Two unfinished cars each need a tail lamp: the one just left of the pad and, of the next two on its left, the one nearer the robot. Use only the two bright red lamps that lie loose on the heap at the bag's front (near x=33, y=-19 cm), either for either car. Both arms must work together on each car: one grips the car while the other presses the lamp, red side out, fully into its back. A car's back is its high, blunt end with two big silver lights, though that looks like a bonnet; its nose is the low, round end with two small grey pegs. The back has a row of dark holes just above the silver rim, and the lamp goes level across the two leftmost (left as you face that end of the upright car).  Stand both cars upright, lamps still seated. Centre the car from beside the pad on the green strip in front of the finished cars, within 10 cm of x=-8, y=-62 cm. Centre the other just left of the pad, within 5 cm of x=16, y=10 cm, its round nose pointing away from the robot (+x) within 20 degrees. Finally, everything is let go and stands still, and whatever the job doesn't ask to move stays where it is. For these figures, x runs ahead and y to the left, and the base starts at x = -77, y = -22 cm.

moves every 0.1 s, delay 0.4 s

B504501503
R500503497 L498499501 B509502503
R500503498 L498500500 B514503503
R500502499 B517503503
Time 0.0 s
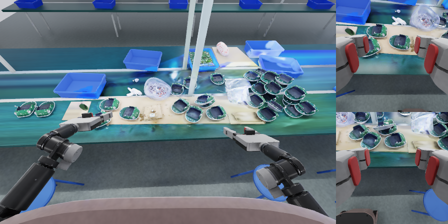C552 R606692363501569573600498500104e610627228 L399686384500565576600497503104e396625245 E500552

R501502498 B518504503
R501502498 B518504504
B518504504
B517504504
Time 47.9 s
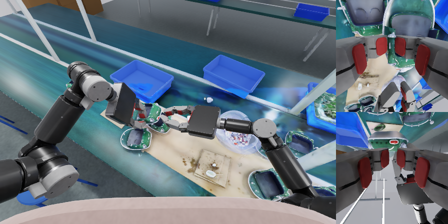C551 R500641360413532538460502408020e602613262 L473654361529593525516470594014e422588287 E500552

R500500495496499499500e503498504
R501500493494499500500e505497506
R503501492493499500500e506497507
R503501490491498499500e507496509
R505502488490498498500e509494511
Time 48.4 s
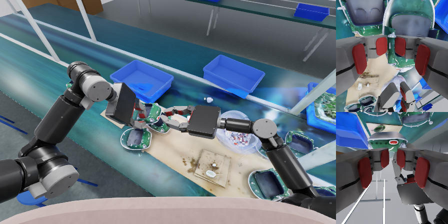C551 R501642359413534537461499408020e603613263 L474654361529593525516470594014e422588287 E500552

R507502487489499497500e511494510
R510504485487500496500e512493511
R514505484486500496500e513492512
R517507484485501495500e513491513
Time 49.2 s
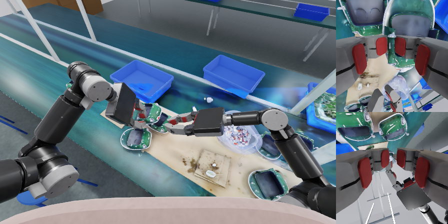C551 R507646347416551520461469413020e611608271 L473654361529593525516470594014e422588287 E500552

R537510486484507488500e514484515
R541509487484509487500e516483514
R544509489485511487500e516484511
R548508490487513486500e516484510
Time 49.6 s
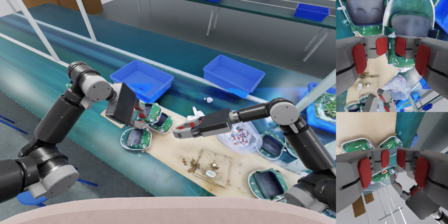C551 R519651339426566510450455426020e618603276 L474654361529593525516470594014e422588287 E500552

R551506491488514485500e516483509
R552504492489514485500e514482509
R553502493490516485500e514482508
R553500494491517486500e514483507
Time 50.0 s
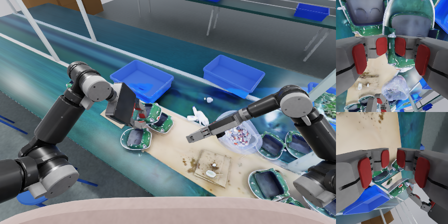C551 R538655333442581504430452448020e624596282 L473654361529593525516470594014e422588287 E500552

R554498494493516486500e513483506
R552495495494516486500e512483505
R549494496495516487500e510484505
R546492497497516488500e510486503
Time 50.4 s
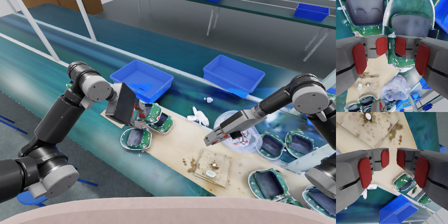C551 R561656330462593501410464475020e630588285 L473654361529593525516470594014e422588287 E500552

R544491496498515489500e510486502
R540491496498513490500e508487502
R534492497499512491500e506489502
R529492498499510492500e506490502
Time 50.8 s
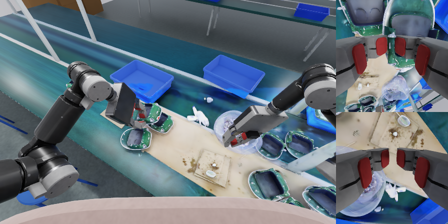C551 R583654328482598500402482501020e635582287 L473654361529593525516470594014e422588287 E500552

R523494498499508494500e504492501
R516495499500506496500e504495500
R509497499500503498500e502498500
R503498500e501499500
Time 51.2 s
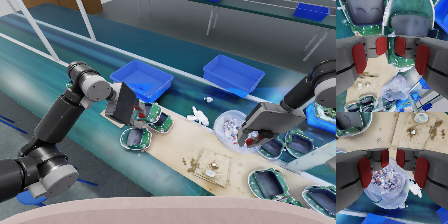C551 R598651327495600500402495519020e638577288 L474654361529593525516470594014e422588287 E500552

hold
hold
hold
hold
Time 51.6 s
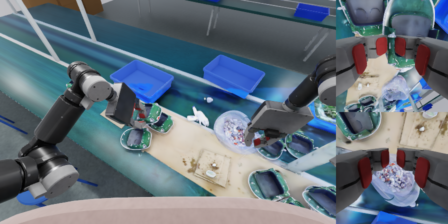C552 R598655327499600500403499525020e634581289 L468660362529593525516470594014e417593288 E500552

L501500500e500500500
L502500498500503500500e499500500
L502501496501507501500e498499501
L503501494501510502500e498499501
L504502491501513503500e499498502
L504502490502516503500e498499502
L505502487503519503500e497499502
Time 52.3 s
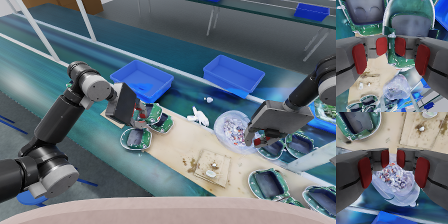C552 R598655327499600500403499525020e634581289 L470659361530592524520470593014e417593288 E500552

L505502485503520504500e496498502
L504504484502522504500e497496503
L504504483502524504500e497496504
L504504481503525504500e496497503
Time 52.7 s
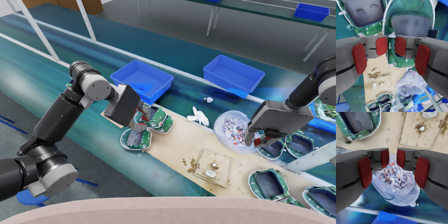C552 R598655327499600500403499525020e634581289 L472660356531593519544469584014e416592289 E500552

L503504480503526503500e495497503
L501504479502527503500e495496504
L500504478502528503500e496495504
L500504477502529502500e496496503
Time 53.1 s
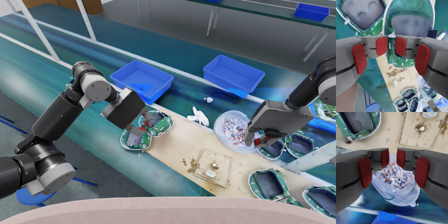C552 R598655327499600500403499525020e634580289 L474662348530595511573469561014e414591290 E500552

L499504477502529502500e496497503
L497504477502528502500e495497503
L496504476502528501500e495497503
L496503478501527500500e495497502
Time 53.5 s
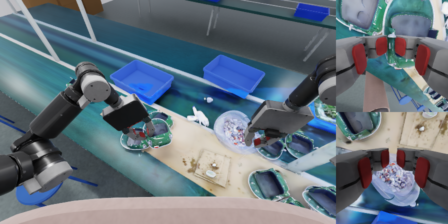C552 R598655327499600500403499525020e634580289 L475664338530595501593470522014e413590292 E500552

L495503478501526500500e496496503
L494502479501525499500e495497502
L493503479500524499500e496497502
L494502481500522499500e497497502
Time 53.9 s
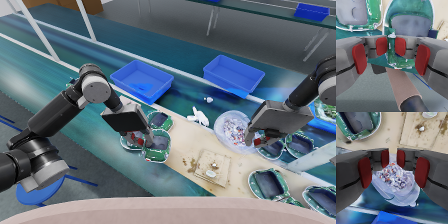C552 R598655327499600500403499525020e634580289 L474665328527596491594472479014e411588293 E500552

L494501483500520499500e497497502
L494501484500518499500e496497502
L495501486500515498500e496498501
L495501488499513498500e497499501
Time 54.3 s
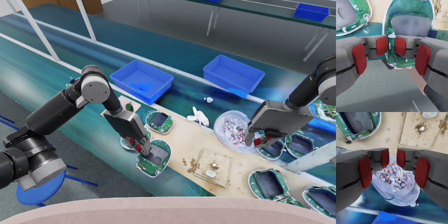C552 R598655327499600500403499525020e634580289 L472666319524596483579471446014e409587294 E500552

L496501491499510499500e500498501
L498500493500507499500e499499501
L498500496500504500500e499499501
Le500499500
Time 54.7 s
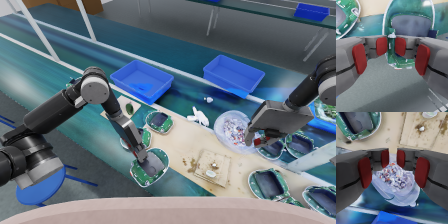C552 R598655327499600500403499525020e634580289 L469667312521595477563469428014e408586295 E500552

hold
hold
hold
hold
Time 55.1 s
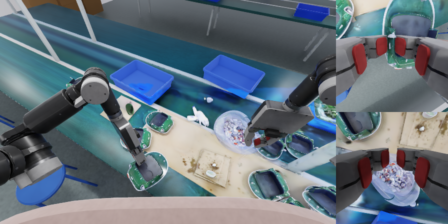C552 R598655327499600500403499525020e634580289 L468667311520595476558469425014e407586295 E500552

B498496495
B495492490
B493488485
B491485483
B490484481
B490484480
B490484480
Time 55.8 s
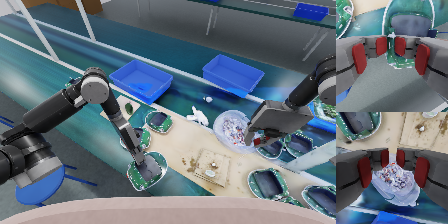C552 R599655325499600500403499525020e635580287 L469667310519595475557469424014e409586295 E500552

B489484480
B489484480
B489485480
B489485480
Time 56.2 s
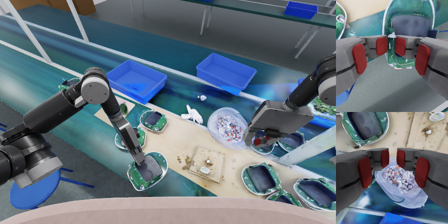C552 R602654321499600500404499527020e637580282 L472666307519595475556469423014e411585293 E500552

B489485480
B489485481
B489484481
B489484480
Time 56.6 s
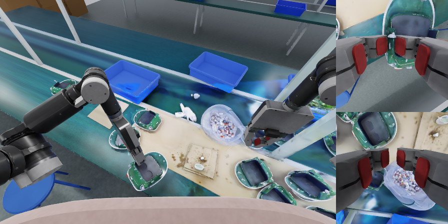C552 R600654321499600500404499526020e636580283 L470666307519595475556469424014e409585293 E500552

B489484480
B489484480
B489485480
B489485480
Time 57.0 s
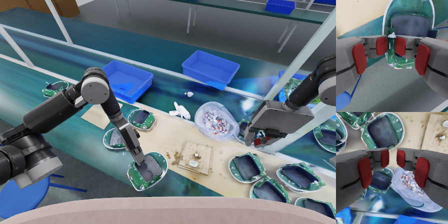C552 R601652323499600500403499526020e636578285 L471665309519595475557469424014e410584294 E500552

B489485480
B489484480
B489484480
B489484480
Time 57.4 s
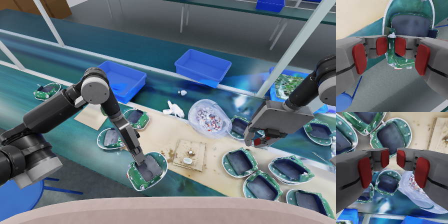C552 R601654319499600500403499526020e636580281 L470667306519595475557469424014e410585291 E500552

B489484481
B489485481
B490484480
B492484480
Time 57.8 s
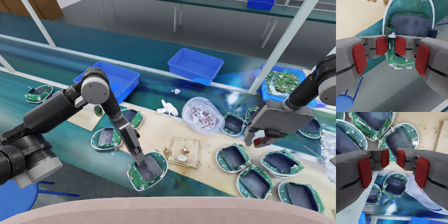C553 R601655320499600500403499526020e636581282 L471668306519595475557469424014e410586290 E500552

B493483480
B493483480
B493482480
B493482480
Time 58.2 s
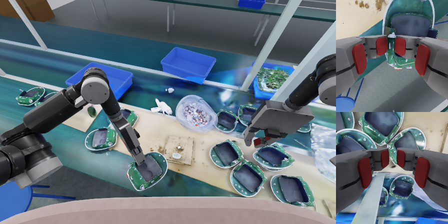C552 R601649323499600500403499525020e637575286 L471661308519595475557469424014e411580293 E500552

B493482480
B493482480
B493483480
B492483480
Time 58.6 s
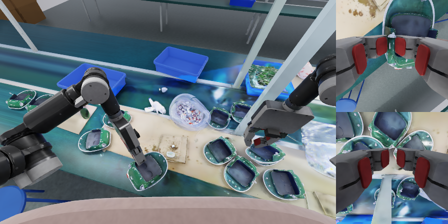C552 R600655324499600500403499525020e636581286 L470667309520595476558469424014e409586293 E500552

B492483480
B492482481
B493482481
B493482480
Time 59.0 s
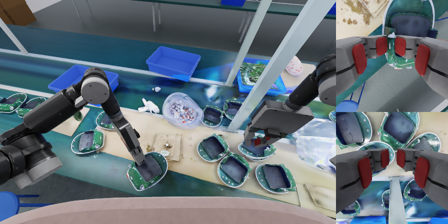C552 R599654323499600500403499526020e635580285 L469667309519595475557469424014e408585294 E500552

B493482480
B493483480
B493483480
B493483480
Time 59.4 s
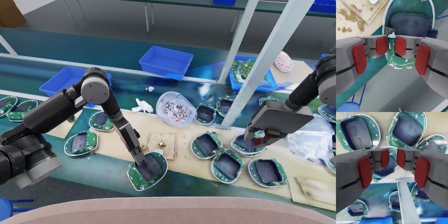C552 R602654322499600500403499525020e638579285 L472666307520595476558469424014e411585291 E500552

B493482480
B493482480
B493482480
B493482480
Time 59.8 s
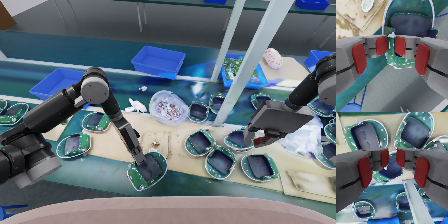C552 R597653324499600500403499526020e632579286 L467666310519595475557469424014e406584294 E500552

B493482481
B493482481
B493482480
B494482480
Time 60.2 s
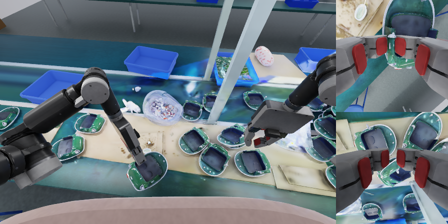C552 R603655323499600500403499526020e639581285 L473668308519595475557469424014e413586293 E500552

B495482480
B496482480
B496482480
B497482480
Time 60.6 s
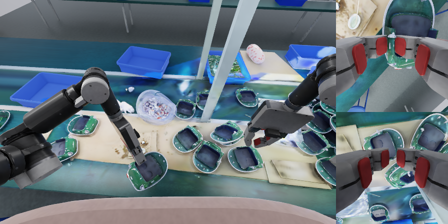C552 R603653322499600500404499527020e638579284 L473666309519595475556469423014e412584294 E500552

B497481480
B497481480
B497481481
B497481481
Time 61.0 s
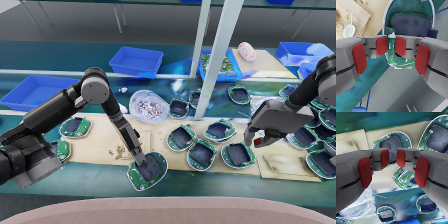C553 R598652323499600500403499525020e634578285 L468664308520595476558469424014e407583292 E500552

B497482480
B497482480
B497482480
B497481480
